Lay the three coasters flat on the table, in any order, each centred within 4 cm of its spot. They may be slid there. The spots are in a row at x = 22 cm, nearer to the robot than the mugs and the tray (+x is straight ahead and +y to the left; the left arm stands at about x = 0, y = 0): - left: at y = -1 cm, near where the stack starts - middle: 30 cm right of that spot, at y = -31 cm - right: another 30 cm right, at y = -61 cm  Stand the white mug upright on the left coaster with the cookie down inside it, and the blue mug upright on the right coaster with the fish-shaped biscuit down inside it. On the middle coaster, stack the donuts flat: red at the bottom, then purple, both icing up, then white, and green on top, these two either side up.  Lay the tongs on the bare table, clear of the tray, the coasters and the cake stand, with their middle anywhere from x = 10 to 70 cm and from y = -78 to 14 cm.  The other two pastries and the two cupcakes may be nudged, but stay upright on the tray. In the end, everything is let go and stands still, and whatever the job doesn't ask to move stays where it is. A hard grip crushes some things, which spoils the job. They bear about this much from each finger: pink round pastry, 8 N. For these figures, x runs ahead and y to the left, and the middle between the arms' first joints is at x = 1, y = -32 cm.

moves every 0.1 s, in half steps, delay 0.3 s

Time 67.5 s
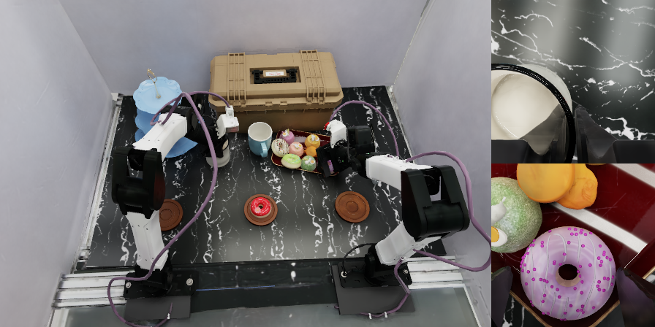C559 R565724384464571561587501550075 L478711386567574508521491403007

R501510494 L509428524525502494494
R501510494 L509432524523502493494
R501506498 L507448516519500495494
L504474512511500497494
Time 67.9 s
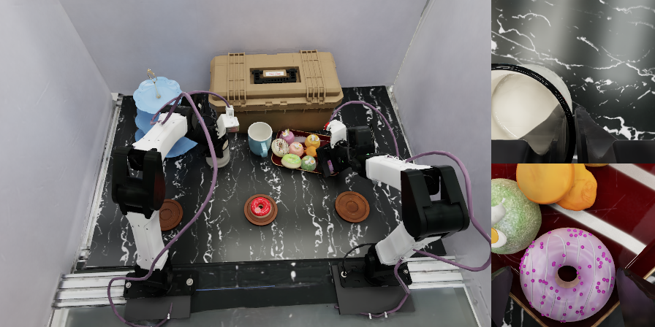C559 R565725384464571561586501550075 L478710386567574508521491403007

L505500508
L502514504
L501516505
L501516505
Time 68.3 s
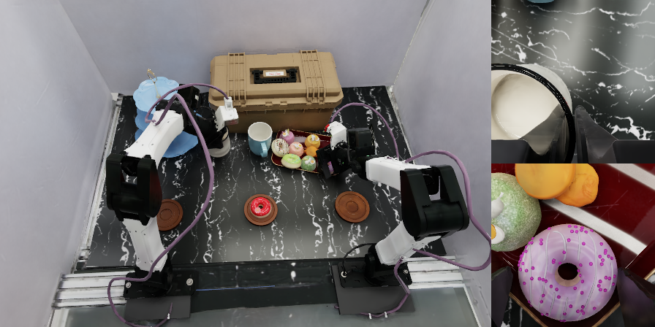C559 R565726383464570561586501551075 L479700388569571515521501402007

L501516503
L501516503
L500516500
L500514500
